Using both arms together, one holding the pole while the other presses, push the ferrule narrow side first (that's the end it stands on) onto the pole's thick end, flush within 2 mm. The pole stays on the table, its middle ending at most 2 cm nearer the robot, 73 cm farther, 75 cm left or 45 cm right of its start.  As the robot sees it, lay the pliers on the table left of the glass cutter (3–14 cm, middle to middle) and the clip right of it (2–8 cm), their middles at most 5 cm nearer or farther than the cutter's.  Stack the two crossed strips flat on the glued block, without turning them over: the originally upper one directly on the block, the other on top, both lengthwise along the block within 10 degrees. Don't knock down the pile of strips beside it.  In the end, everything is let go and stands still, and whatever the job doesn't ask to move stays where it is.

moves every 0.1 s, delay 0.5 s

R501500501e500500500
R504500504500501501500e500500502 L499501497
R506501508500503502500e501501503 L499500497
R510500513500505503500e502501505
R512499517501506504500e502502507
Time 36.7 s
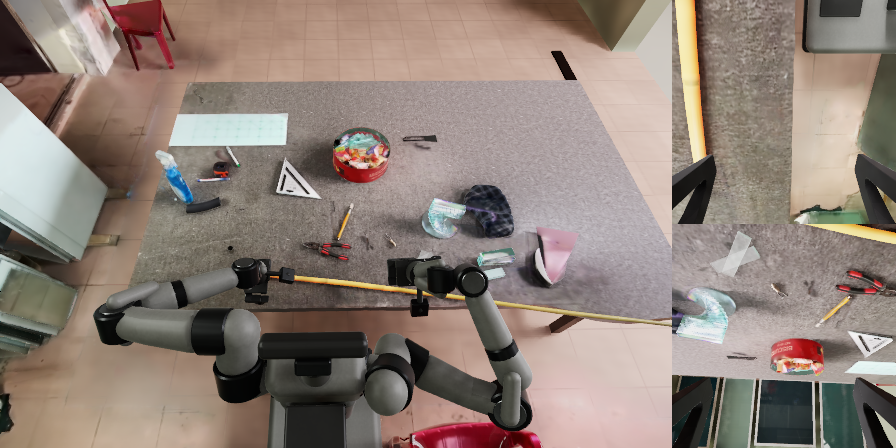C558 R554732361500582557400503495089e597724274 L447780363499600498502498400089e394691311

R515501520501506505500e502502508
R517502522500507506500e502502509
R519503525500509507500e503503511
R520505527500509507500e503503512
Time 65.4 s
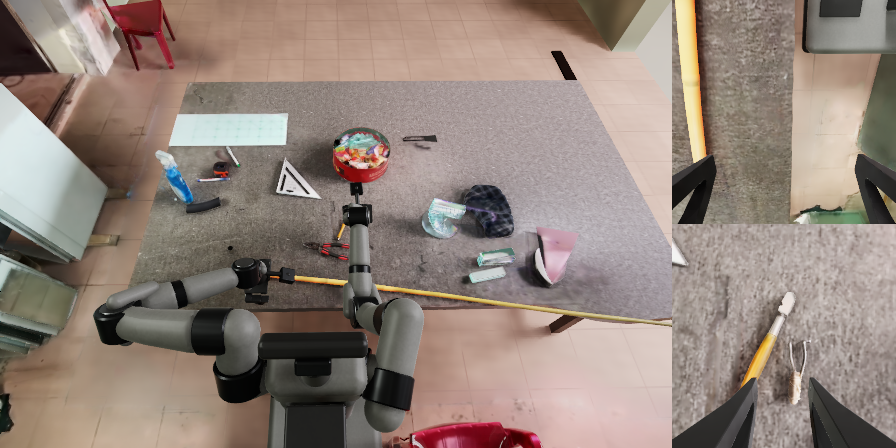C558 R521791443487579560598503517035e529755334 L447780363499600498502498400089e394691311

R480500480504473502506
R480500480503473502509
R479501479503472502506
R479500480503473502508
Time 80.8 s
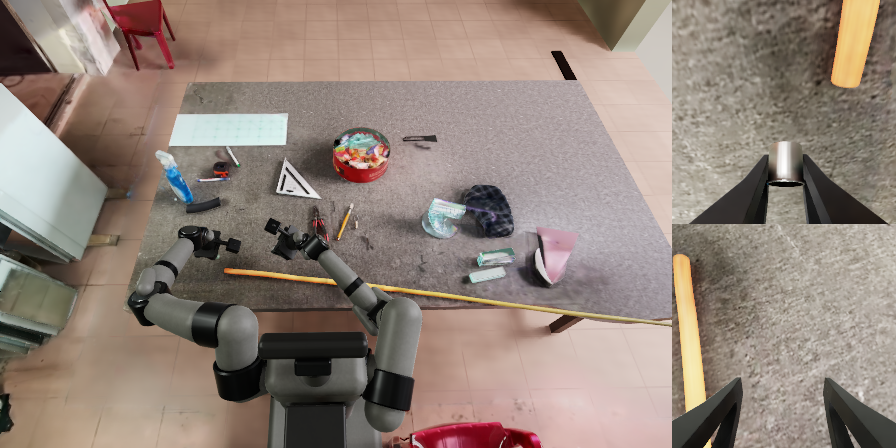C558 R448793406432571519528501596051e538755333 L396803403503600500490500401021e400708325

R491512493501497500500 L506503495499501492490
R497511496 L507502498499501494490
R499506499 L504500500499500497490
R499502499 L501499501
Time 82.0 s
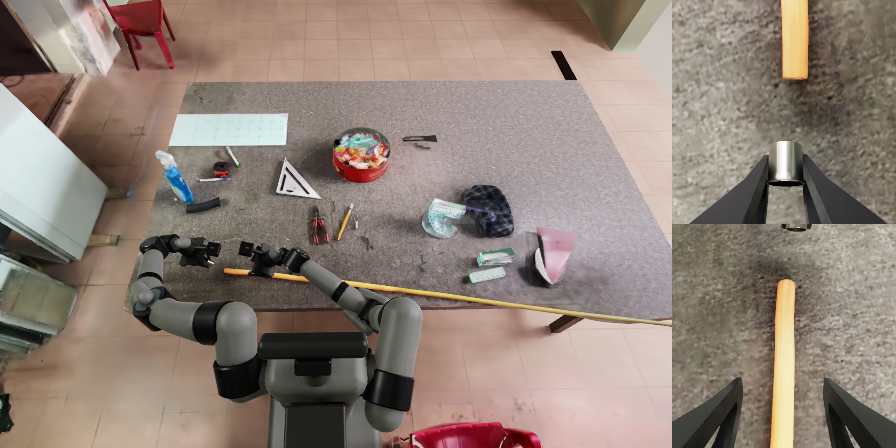C558 R432799392430571504507501600050e532754333 L394804398533594496487501401021e400715325

R495506501
R490511502
R488518502499500500494
R489521503499500500494
R494518502
R499513503
R501509504
R501507503
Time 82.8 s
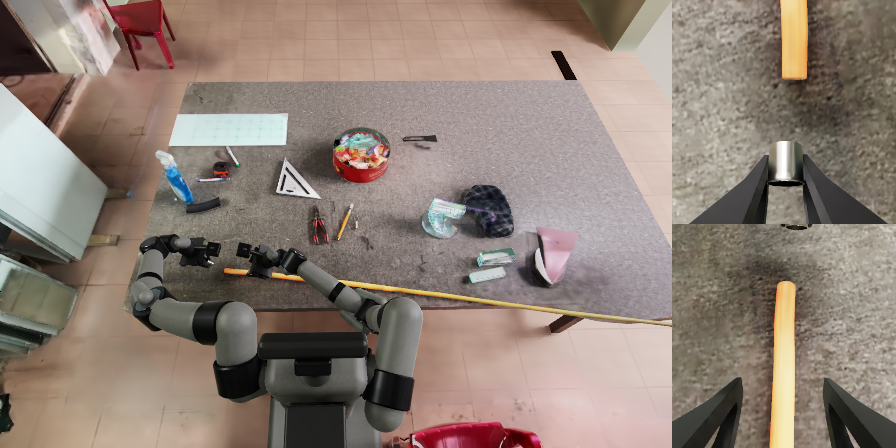C558 R429803392430571504507501600048e529754333 L394804398533594496487500401021e400715325

R501504503
R501502502
R502501503500501501460
R502501503500501501460
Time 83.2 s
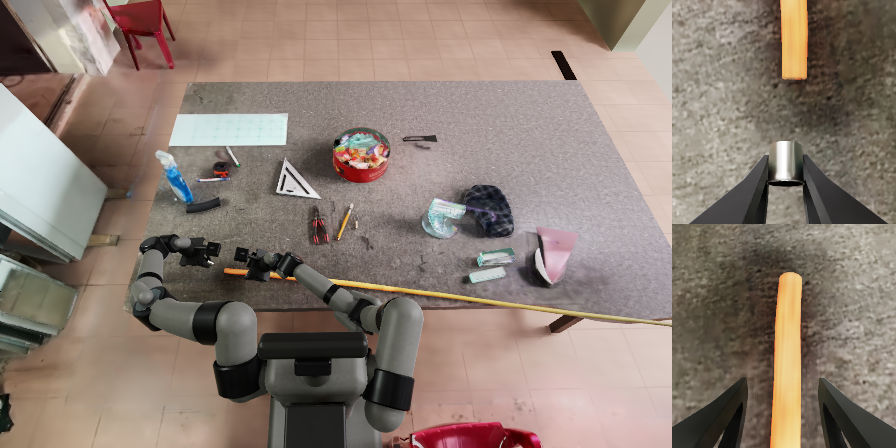C558 R427809392430571503506502600044e526754333 L394804398533594496488500401021e400715325

R502501503500501500470
R502501502500500500484
R502501502500500500484
R502501502500500500484
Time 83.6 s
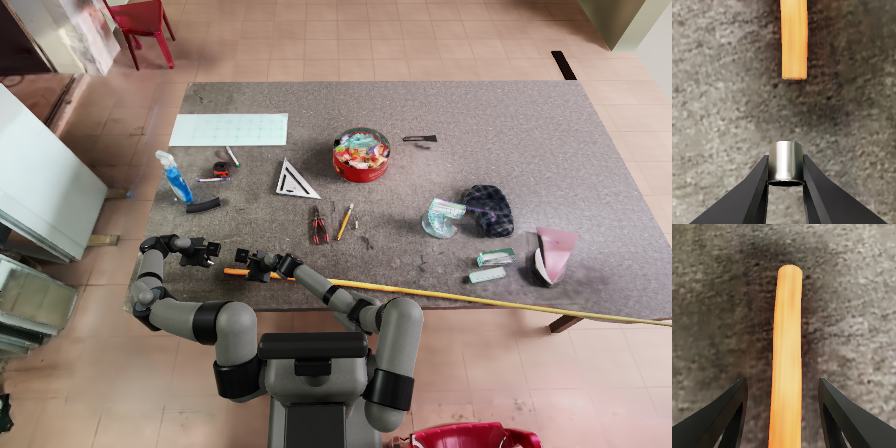C558 R427810392430571503506502600030e525754333 L394804398533594496488500401021e400715325

R502501502
R502501501
hold
hold
R508495500 L510500499500500496490
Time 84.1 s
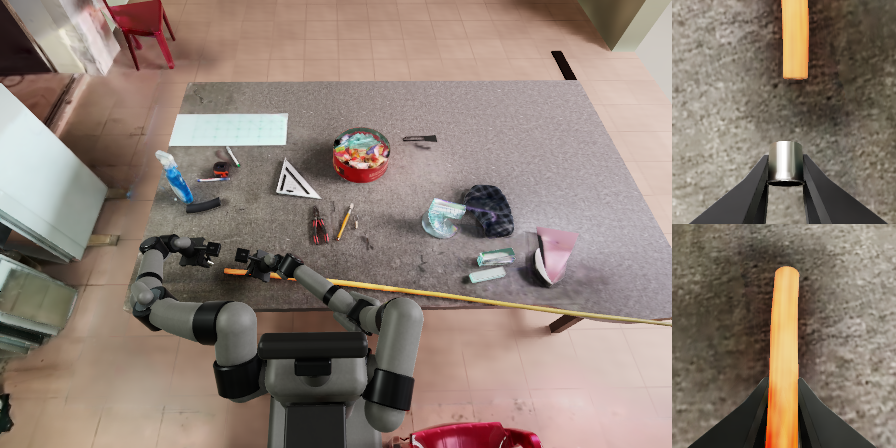C558 R427810392429571504507501600017e525754333 L394804398533594496488500401021e400715325

R515490500 L520501499499501492490
R530492499 L531503497498501488490
R539496498 L541505497498501485490
R546502498 L543505497498502485490
R547505498 L543505498498502485490
R547503500 L545503500498501484490
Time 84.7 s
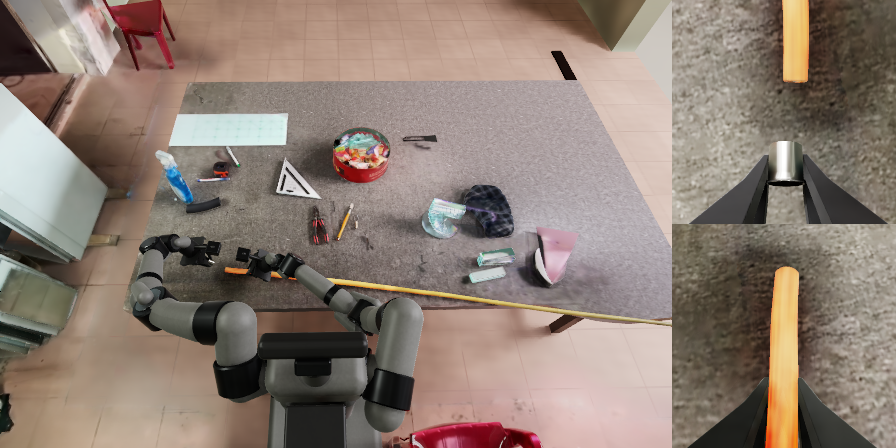C558 R429809394429570505507500600017e529755332 L396803397537593496488500401021e400716325

R545501499 L544503499498501484490
R544501498 L543504497498502484490
R543501497 L544503497499502484490
R537502496 L544503498499501484490
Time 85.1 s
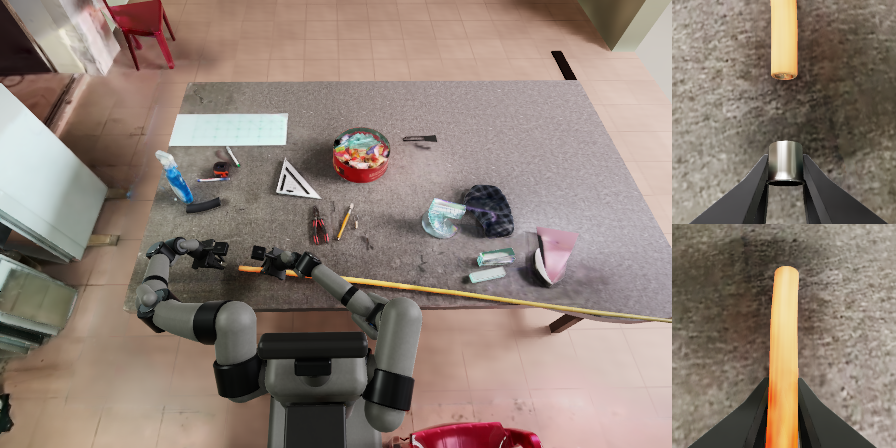C558 R445807393429570505507500600017e542756330 L411805396555583493489499401021e402720326

R531502496 L541504497498501485490
R520501496 L538504497499501489490
R512500497e508502493 L533504497499500493490
R504499496e503503495 L522502498500500497490
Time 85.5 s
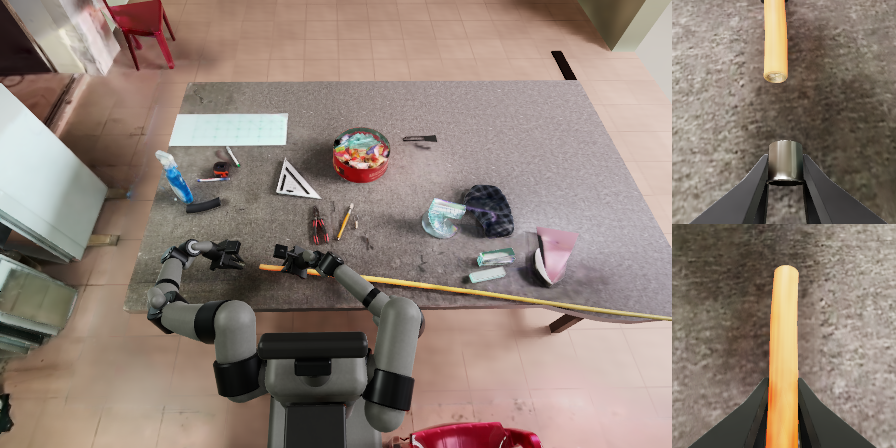C558 R462807395430571505508500600017e554755327 L428805397572568491487500401021e405726327

R500499496 L513501500
R499499497 L506501501
R499499497 L503501501
R499499497
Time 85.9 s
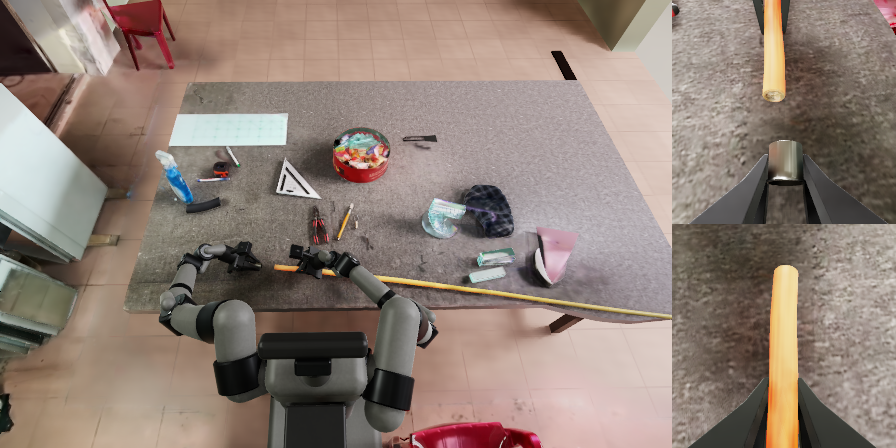C558 R472808394430571505508501600017e561755324 L442807395582556489487500401021e408732327

R499499498
R499499498
R499499498
hold
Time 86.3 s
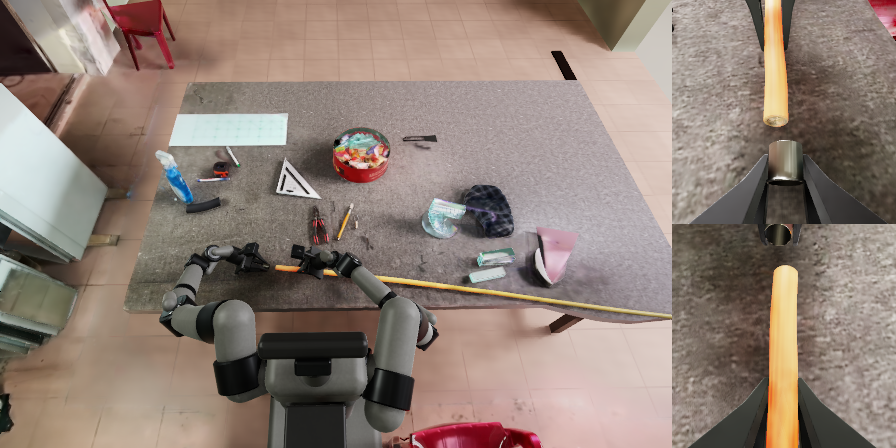C558 R472808394430571505508501600017e562755323 L445807395583555488486500401021e408732327

hold
hold
R500497500 L504501501
R500494500 L507503502
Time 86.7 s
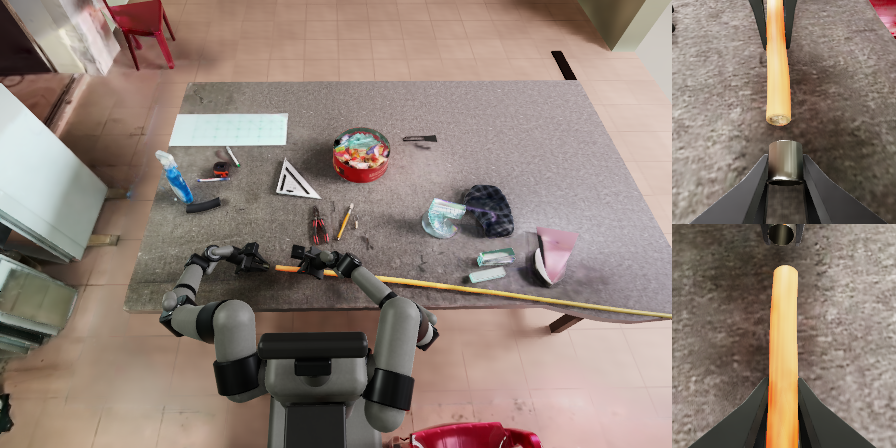C558 R472808394430571505508501600017e562755323 L445807396583555489487500401021e408732327

R500495500 L507503501
R500496501 L508502500
R501498502 L504501499
R501498502 L502501499
hold
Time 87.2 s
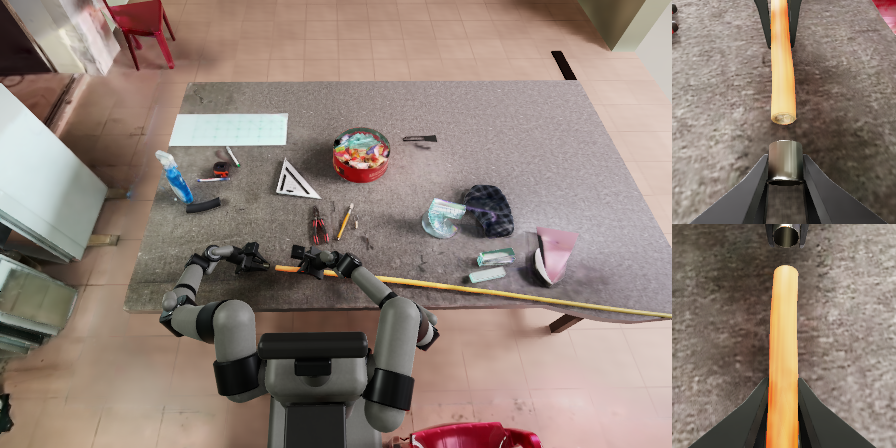C558 R472807393429571504507501600017e562755323 L446807396583555490487500401021e408732327

hold
hold
hold
hold
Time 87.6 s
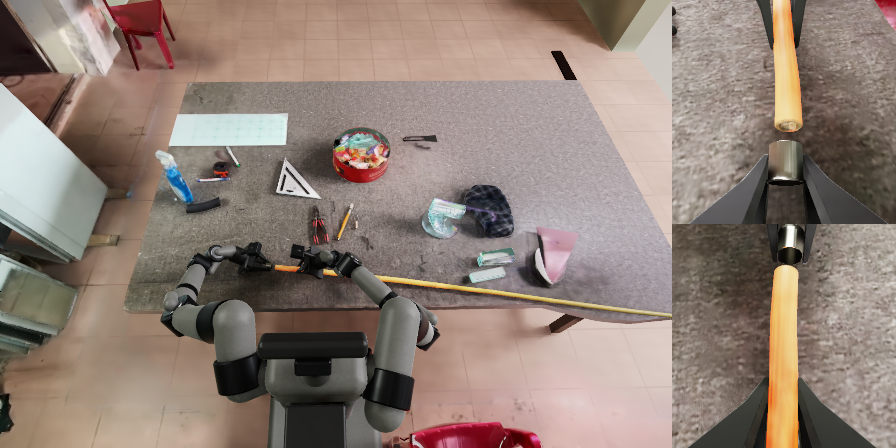C558 R472806393429571504507501600017e562755323 L448807396583555490487501401021e408733327

hold
L504499500
L507498499
L508498499
L506498500
L503499500
L503499499
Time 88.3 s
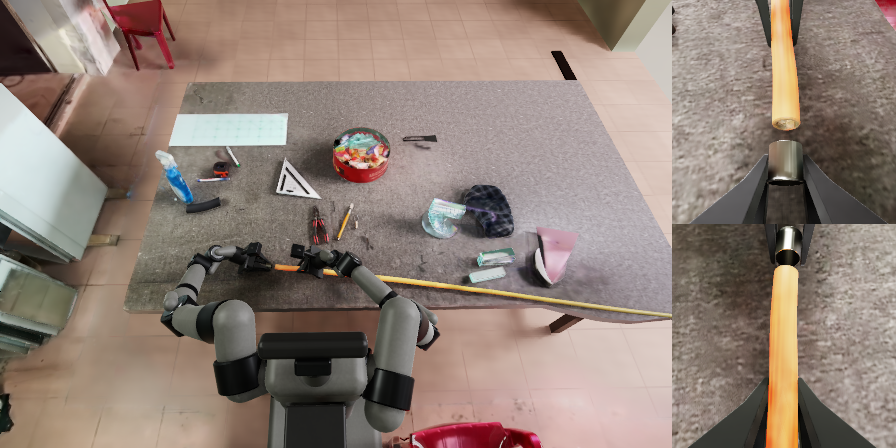C558 R472806394429571504507501600017e562755323 L448808396583555490487500401021e408733327

L503498500
L505499499
L507499498
L508499498
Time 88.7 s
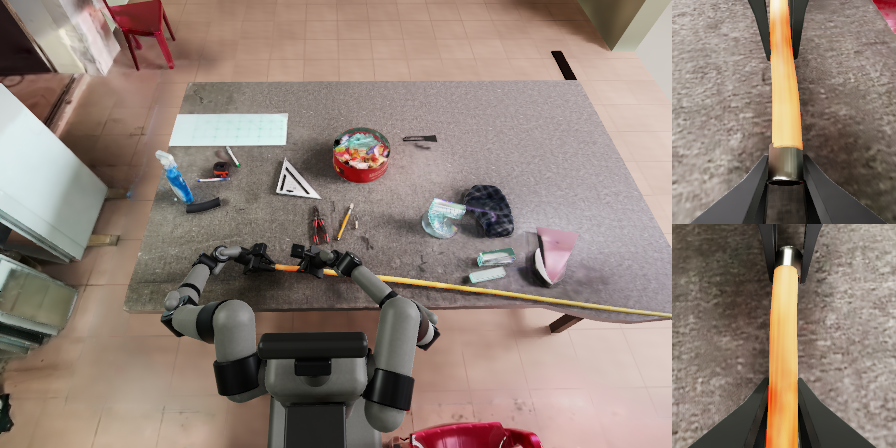C558 R472806394429571504507501600017e562755323 L453808395583555489486501401021e408733327

L507500498
R498499500 L509500498500501499490
R498499500 L510500498
R498499500 L509499499
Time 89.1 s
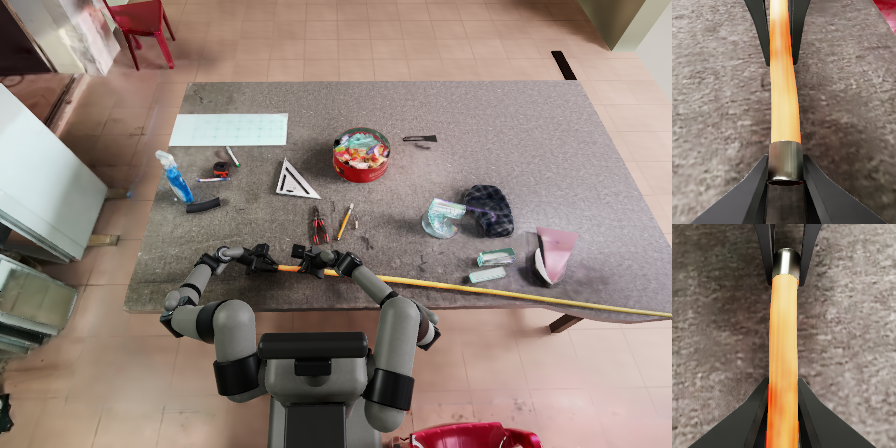C558 R473806394430571504508502600017e563755323 L455808395583555489487500401021e408733326

L511499499
R498499500 L512499498500502499490
R498498500 L512499498500503498490
R498498500 L511500498
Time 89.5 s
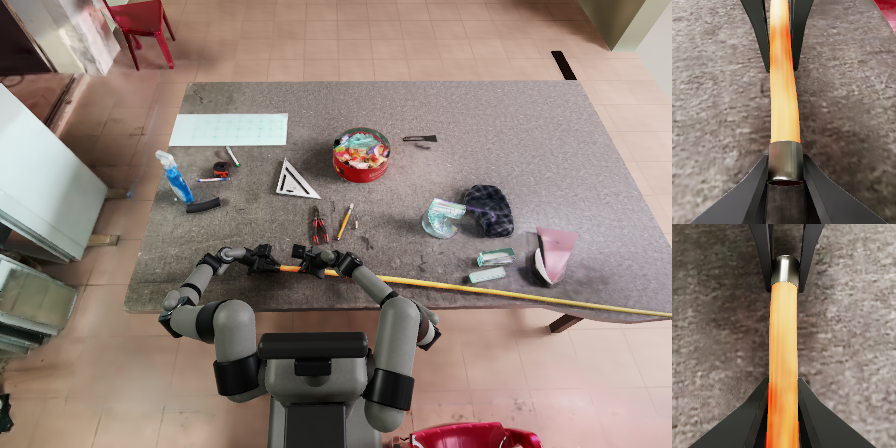C558 R473807394430572504508502600017e563755323 L456808395583555490487500401021e408732326

R498498500 L512500498
R498498499 L511500498
R498498499 L511500497
R497498499 L511499497
